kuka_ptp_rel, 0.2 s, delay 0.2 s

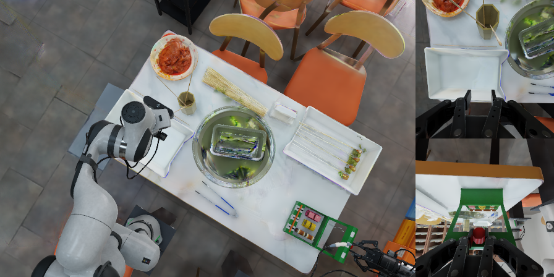R joints -22 40 -31 -96 47 69 18, 426 -496 163, -7 89 -46, -100 -8 -1, 27. L joints 6 -21 14 -140 6 119 15, 400 431 279, -1 0 -100, 0 -100 0, 45. Camera 352 144 1475, 12 8 -99, 52 -85 0

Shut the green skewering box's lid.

R: PTP_REL {A1 3.68, A2 -5.32, A3 -0.35, A4 -5.79, A5 -0.95, A6 4.94, A7 1.60}
R: GRIP(25.2)
